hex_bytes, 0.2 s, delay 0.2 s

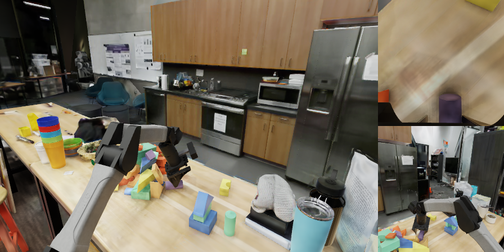R -58 522 774, 39 91 17, 17 11 -98, 52. Camera 556, 0 33 95, 100 -1 0

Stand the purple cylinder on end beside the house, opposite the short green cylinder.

8037FB7FF8008008004CC
